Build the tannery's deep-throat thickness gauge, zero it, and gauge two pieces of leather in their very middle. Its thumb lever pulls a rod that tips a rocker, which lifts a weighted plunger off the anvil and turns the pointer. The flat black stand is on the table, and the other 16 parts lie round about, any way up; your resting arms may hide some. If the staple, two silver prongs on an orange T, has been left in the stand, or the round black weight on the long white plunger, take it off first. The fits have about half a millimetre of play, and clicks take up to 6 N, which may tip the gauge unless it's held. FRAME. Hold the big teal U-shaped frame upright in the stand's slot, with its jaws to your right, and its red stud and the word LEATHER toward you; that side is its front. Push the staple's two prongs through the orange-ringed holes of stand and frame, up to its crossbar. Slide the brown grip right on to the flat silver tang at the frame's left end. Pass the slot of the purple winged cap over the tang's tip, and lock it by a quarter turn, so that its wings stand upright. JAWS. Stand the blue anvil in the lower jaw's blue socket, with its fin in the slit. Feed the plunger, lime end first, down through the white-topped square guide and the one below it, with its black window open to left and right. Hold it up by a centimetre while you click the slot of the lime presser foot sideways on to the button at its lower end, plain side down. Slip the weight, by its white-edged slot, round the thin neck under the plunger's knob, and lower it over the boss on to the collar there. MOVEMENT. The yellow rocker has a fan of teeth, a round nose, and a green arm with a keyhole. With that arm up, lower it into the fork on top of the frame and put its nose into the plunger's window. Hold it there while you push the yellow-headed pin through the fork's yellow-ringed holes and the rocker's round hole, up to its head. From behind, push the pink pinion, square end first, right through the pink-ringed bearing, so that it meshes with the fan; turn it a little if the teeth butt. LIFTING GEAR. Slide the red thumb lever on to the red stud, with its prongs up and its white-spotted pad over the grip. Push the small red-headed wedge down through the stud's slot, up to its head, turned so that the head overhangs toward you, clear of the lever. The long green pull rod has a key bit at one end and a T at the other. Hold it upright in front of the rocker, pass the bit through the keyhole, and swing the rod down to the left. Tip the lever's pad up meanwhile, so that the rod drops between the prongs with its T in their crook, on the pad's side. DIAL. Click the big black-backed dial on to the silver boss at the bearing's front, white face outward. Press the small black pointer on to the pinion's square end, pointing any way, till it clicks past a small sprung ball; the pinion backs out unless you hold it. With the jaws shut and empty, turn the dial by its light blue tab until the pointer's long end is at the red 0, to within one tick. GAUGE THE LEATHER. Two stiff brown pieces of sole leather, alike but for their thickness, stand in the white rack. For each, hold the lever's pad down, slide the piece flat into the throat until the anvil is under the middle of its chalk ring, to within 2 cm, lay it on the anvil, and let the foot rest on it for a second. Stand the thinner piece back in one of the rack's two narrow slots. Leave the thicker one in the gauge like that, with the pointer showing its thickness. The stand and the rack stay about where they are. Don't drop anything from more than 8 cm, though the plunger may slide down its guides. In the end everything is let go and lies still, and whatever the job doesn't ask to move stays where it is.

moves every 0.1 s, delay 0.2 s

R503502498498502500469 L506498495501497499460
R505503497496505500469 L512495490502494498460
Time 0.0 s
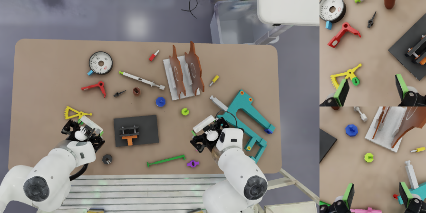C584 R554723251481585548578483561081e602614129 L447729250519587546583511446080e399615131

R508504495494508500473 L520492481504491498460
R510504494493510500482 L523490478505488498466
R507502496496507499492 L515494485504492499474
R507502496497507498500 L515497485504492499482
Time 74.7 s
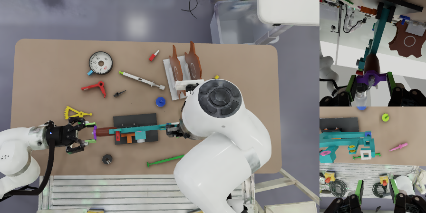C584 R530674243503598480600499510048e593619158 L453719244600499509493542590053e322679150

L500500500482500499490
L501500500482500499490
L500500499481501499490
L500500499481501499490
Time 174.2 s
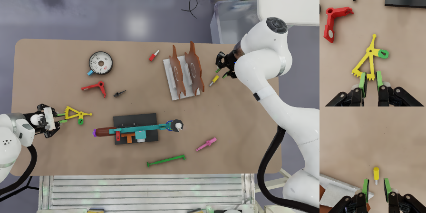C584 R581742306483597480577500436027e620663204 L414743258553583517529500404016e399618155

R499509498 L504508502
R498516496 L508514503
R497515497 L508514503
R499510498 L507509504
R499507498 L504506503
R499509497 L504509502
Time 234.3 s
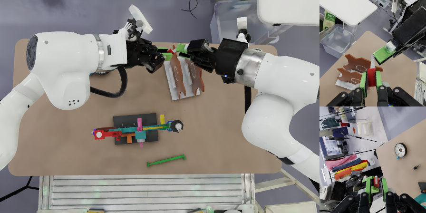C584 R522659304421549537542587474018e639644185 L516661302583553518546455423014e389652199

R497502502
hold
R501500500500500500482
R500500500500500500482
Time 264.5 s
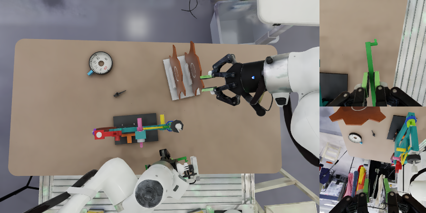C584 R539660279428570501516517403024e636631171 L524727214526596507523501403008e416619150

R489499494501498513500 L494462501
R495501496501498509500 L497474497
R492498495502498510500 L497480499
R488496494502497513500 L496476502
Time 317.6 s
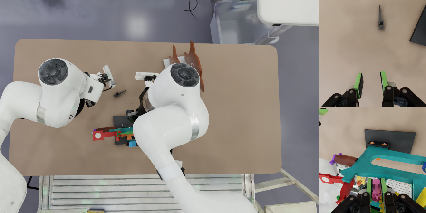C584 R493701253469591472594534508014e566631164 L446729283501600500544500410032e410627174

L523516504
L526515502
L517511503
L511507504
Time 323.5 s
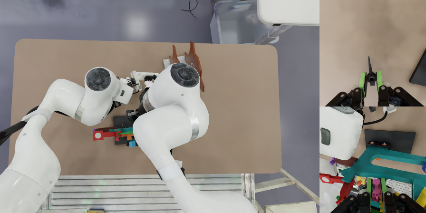C584 R493701253469591472594534508014e566631164 L463744283498600503540504408016e415633181

L469467486506508505490
L465464483506508506490
L463463483506508506490
L467467485506507505490
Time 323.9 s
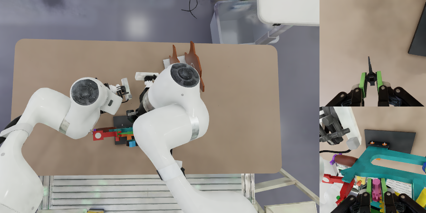C584 R493701253469591472594534508014e566631164 L451730278491599512529514405016e410625168

L472470485505506504490
L478472485504505504490
L481471486504505504490
L486471484504504504490
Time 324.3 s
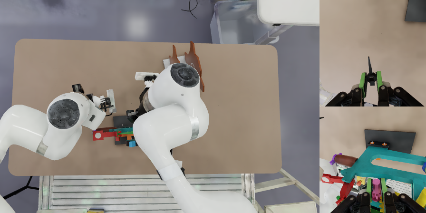C584 R493701253469591472594534508014e566631164 L438716272486597521519523404016e406618152

L490472483504504504490
L495475483503504504490
L498477484503503503490
L502478484503503503490
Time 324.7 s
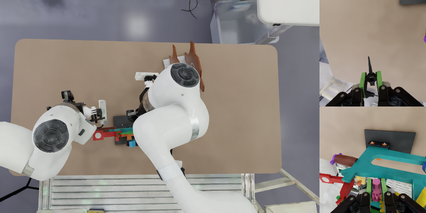C584 R493701253469591472594534508014e566631164 L434704266482594527511530405016e404615140

L505477483503503503490
L511476481503503503490
L515475480504503504490
L520476479504504504490
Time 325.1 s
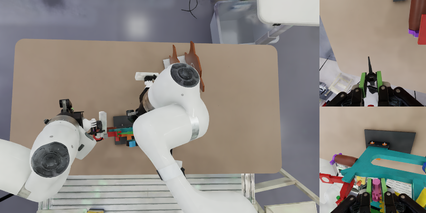C584 R493701253469591472594534508014e566631164 L436696260480593532506534406016e403615131

L522477477504504504490
L517485483503503505490
L511493488502503506490
L510499492500505508490
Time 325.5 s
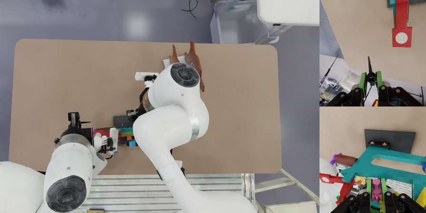C584 R493701253469591472594534508014e566631164 L444686252477589539498539408016e402615123

L509498492500507511490
L512499490500509514490
L514501489500510516490
L515502488500510516490
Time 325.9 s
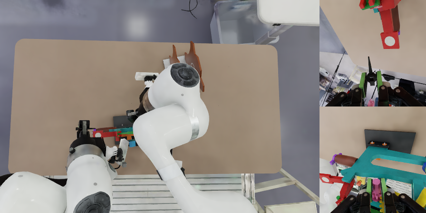C584 R493701253469591472594534508014e566631164 L450685247467584543481539410016e403615121

L515501489500510516490
L514500488500510515490
L514501489500510516490
L514501489500510516490
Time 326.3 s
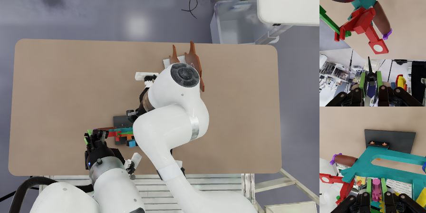C584 R493701253469591472594534508014e566631164 L455686243456576548461532414016e405615122

L514501489500509516490
L514500489500510515490
L515500488500510516490
L515501488500510516490
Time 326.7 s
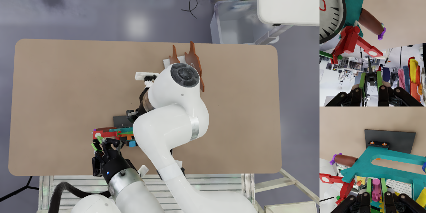C584 R493701253469591472594534508014e566631164 L462687238447563557439519423016e408615125

L515502488500510516490
L514501490500510515490
L514500489501510515490
L515501488501510516490
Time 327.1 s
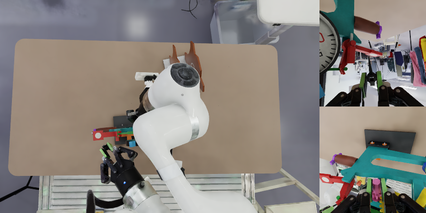C584 R493701253469591472594534508014e566631164 L469687233444550566425502434016e411616127

L515502488501510516490
L514502489500510516490
L514501490500510516490
L515501489500510516490
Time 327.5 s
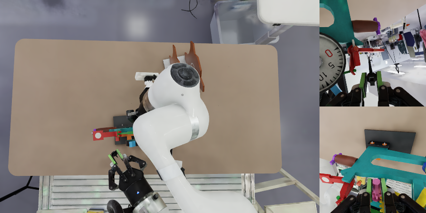C584 R493701253469591472594534508014e566631164 L475688228445537575417483447016e413616130

L516502489501510515490
L515502489501510515490
L515502490500510516490
L515502490500510516490
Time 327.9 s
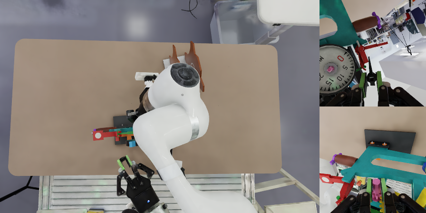C584 R493701253469591472594534508014e566631164 L481689224449526582415466458016e416616132

L516503490501510516490
L516504490501510516490
L516504490501510515490
L515504494500509515490
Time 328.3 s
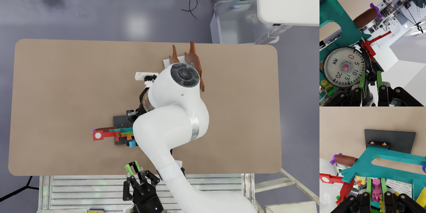C584 R493701253469591472594534508014e566631164 L489691218460513591422444473016e418617135

L514505495500509515490
L512508499500509513490
L510509503501509513490
L505509508501508512490
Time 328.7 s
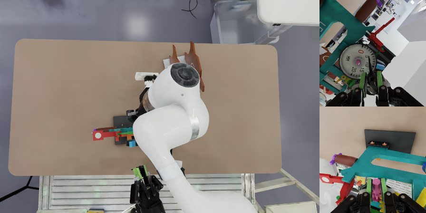C584 R493701253469591472594534508014e566631164 L495694216471506596432428484016e420618138

L502510512500508512490
L500509515500508513490
L499506515500509513490
L499504509500506508490
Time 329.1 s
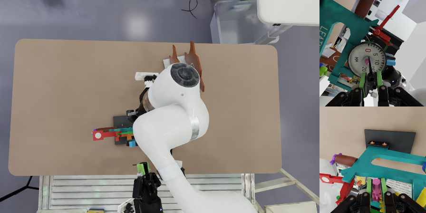C584 R493701253469591472594534508014e566631164 L497698220481502598444418491016e420618139

L499502509500504505490
L501501509501503505490
L499503511500503505490
L499502507500502503490
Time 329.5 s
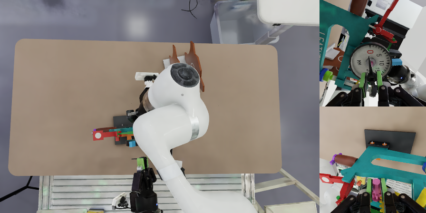C584 R493701253469591472594534508014e566631164 L497700224490500600455411495016e419617137

L500499505
L500497505
L499499508
L499499509
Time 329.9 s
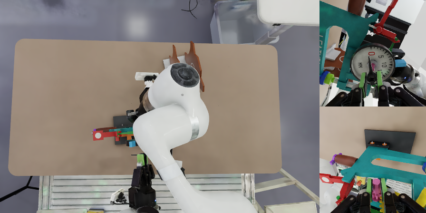C584 R493701253469591472594534508014e566631164 L496700226492499600457410496016e418617137

L500500507
L501500503
hold
hold
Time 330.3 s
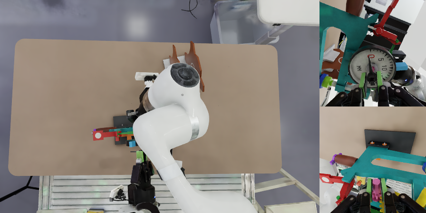C584 R493701253469591472594534508014e566631164 L496701229492500600457410496016e418617138

hold
hold
hold
hold
hold
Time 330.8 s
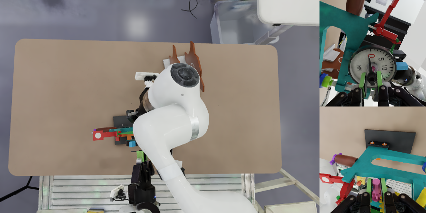C584 R493701253469591472594534508014e566631164 L496700229492499600457410496016e418617139

L500500502
R500500498 L499500504500501500490
L499500505
L499500505
L499499505
L500499506
L499500505
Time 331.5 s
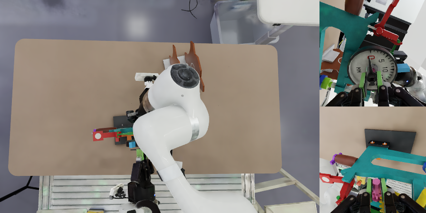C584 R493701252469591472594535508014e566631164 L496700231493499600457410496016e418617139

L499501502
hold
hold
R500500500 L500501503
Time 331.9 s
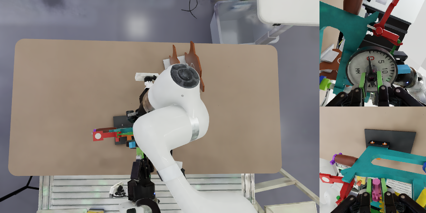C584 R493701252469591472594534508014e566631164 L496700232493499600457410496016e418617139

R500500501 L499501505
L499501507501500500490
L499501506
L499501506
L499501506
L499501505
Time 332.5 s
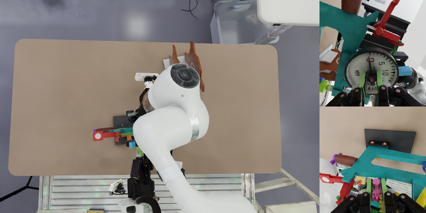C584 R493701252469591472594534508014e566631164 L496700234493498600457410495016e419618141

L499501503
hold
hold
hold
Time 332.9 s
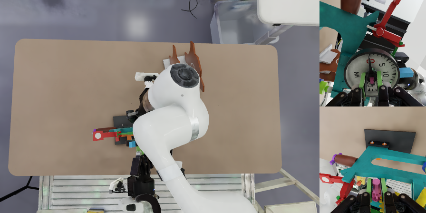C584 R493701252469591472594534508014e566631164 L496700235493498600457410495016e419618141

R500500500500499500514 L499501500500500500514
R500500500500499500511 L499500500500500500511
R500500500500500500511 L499500500500500500511
R500500500500500500510
L502498499
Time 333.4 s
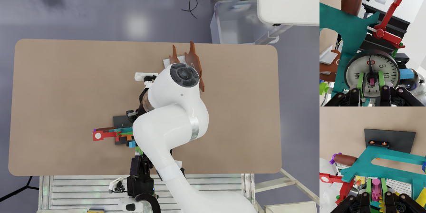C584 R493701252470591471594534509024e566631164 L495701235493498600457410495027e419618141

hold
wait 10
R503492503 L500500491
R506484505 L501501481
R513477513501500498500 L495496477498499499500
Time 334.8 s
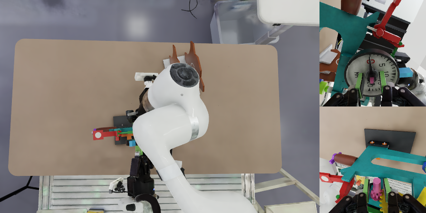C584 R493701253469591471593534509025e566631165 L496700235493498600457410496027e418617139

R517478519503499496500 L489492480496498497500
R511488514502499497500 L491492491496499498500
R512498516502499497495 L489492499494499497500
R517502523504499495495 L483492505491498495500
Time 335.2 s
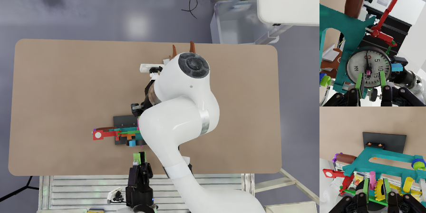C584 R499692259472592474594531510025e566633168 L494697226493502600455411498027e414616129

R520500528505499495500 L481486505490498495500
R518498525504498495500 L481483502490499495472
R519500526505498494500 L479487505489498495472
R522501529505499494500 L477485509488498494475
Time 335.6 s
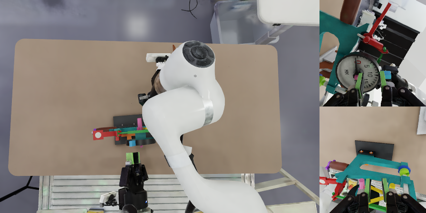C584 R505692268478595479596525514020e566636173 L487692228491515598448415508024e406617115

R521501529505499495500 L479484506488499494484
R521500528505498494500 L479485504488499494492
R521501528505498494500 L478485505488498494500
R519504528505498494500 L478485507488498494500
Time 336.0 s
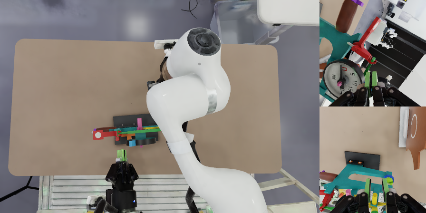C584 R515693281486598487597516517020e565642179 L478685231491532594441422520000e396619106

R521506528505498494500 L478486508488499494500
R519506526504499494500 L479487507489499495500
R518509525504499495500 L476489508487499494500
R519512526505498495500 L475490510486498493500
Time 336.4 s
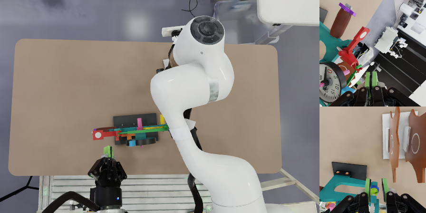C584 R522694292493600493598508520020e566648186 L470679234492545589434430529000e389621102

R515512521504498495500 L477497514487499493500
R509508514503499496500 L484506514490499495500
R503502506 L494522512489499495500
R502500501 L499525511488499494500
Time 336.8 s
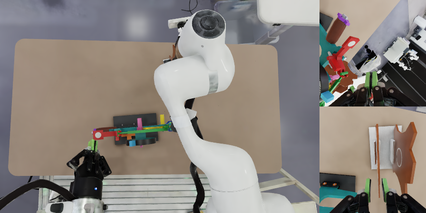C584 R529699301499600499598501522020e567653191 L459676239494561579427443538000e382622104

R499500499 L502517508492499496500e496494523
L501512505494499497500e494496519
L501513503495499497500
L500515506494499497500
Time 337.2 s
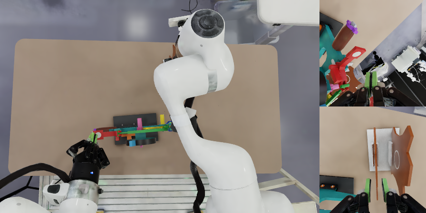C584 R530699302500600500598500522020e567654192 L459685243498571570423454544000e382619112

L501513506495500497500
L502507503497500498500
L501506501e493500510
L500507500e493500511
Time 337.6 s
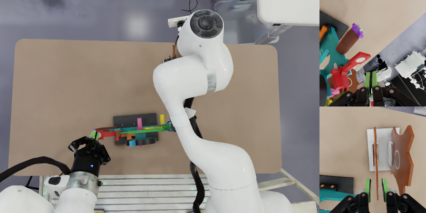C584 R530699302500600500598500522020e567654192 L459690245500576565421460546000e381618116

L500509501499499500500
L500508502
L501507502
L500504501
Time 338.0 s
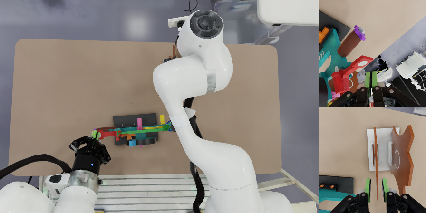C584 R530699302501600500598500522020e567654192 L459692244500576565421461547000e379618118

L499502501
hold
hold
R501508501
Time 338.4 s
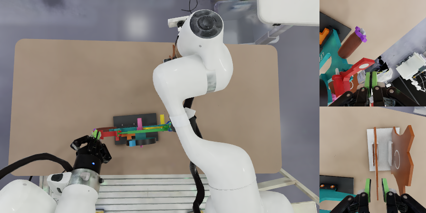C584 R530699302500600500598500522020e567654191 L459694245500576565421461547000e380618119

R501515501
R500515501
R500510499
R501507499500500501500
R501509500
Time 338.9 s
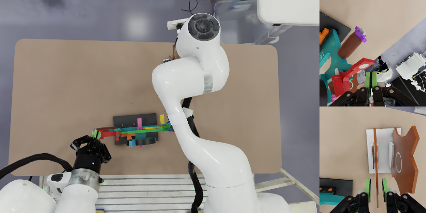C584 R530705302501600500598500522020e565654190 L459694245500576565421461546000e380618119

R500509501
R499504500
R499504500
R500505500
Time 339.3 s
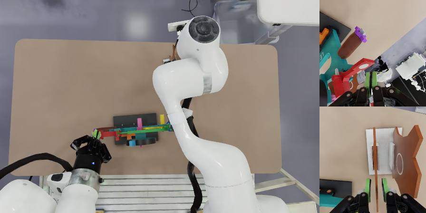C584 R530708302500600499598500522020e564653189 L459694245500576565421461546000e380618119

R499507500
R500505500
hold
hold
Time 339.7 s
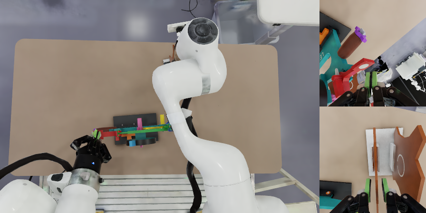C584 R530710302500600499598500522020e564653188 L459694245500576565421461546000e380618119

R499499500500499501480
R499500500500499501480
R499500500500500500483
R500500500500500500492
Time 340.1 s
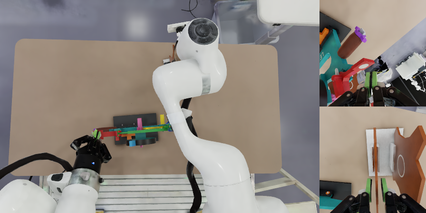C584 R530710302499600499597501523007e564653188 L459694245500576565421461546000e380618119

R500500500500500500495
R500500500500500500495
R500500500500500500495
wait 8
R500492500 L500506500
R500484500 L500513500
R500471499 L500517500
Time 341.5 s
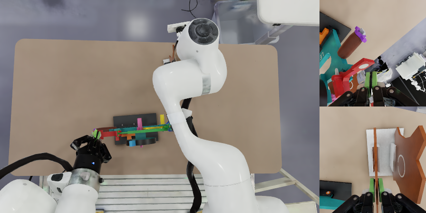C584 R530710302499600500597501523005e565653189 L458694245500576565421460546000e381618119

R501465499 L499515500
R501476500 L499507500
R502479497501498500495 L499508498
R502476495501497501495 L499509499e498500505
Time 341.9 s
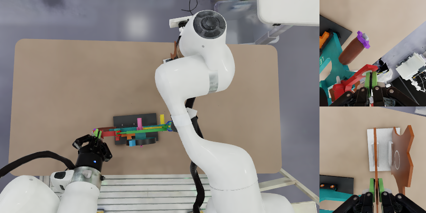C584 R531697302499600500597501522005e567652190 L458700245500576565421460546000e382617120

R503465491502497502495 L499512499e498500506
R507464488502497503495e504475483 L500508499
R509471486502496504495 L500503499
R508472483502496505495
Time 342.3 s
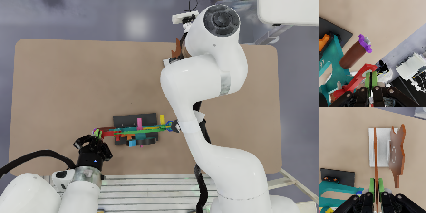C584 R533685299496600503596503526005e570647188 L458703245500576565421460546000e382617122

R510472482503497506495
R511473482503497507495
R511475480502497508495
R513476479502497510495
